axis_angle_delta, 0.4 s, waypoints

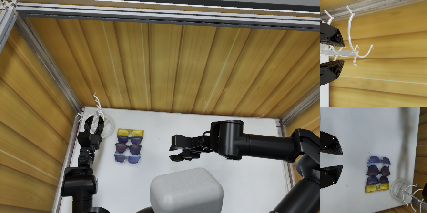R 338 -1 212, 8 53 -85, 100 -1 9, 22. L 511 361 196, 97 0 -25, -2 -100 -6, 27. Camera 41 60 1270, 45 -1 -89, 2 -100 1

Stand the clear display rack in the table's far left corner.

right position: 0.0 0.0 0.0; rotation: 0.43 0.40 -0.81 0.1; gripper: 2.3
left position: -2.3 0.1 0.4; rotation: -0.50 0.79 0.36 0.2; gripper: 2.8
